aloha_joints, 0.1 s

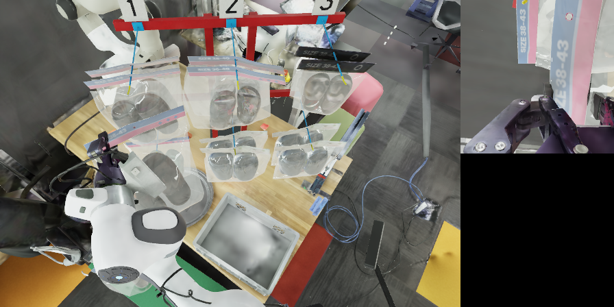R joints 29 -3 4 -89 -63 152 -40, 640 347 816, 98 9 -17, -14 -24 -96, 41. Camera 190 140 1439, 49 -12 -86, -22 -98 1
[0.503, -0.046, 0.062, -1.560, -1.093, 2.645, -0.704, 0.46]

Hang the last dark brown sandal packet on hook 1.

[0.487, 0.012, 0.036, -1.464, -1.016, 2.689, -0.796, 0.00]
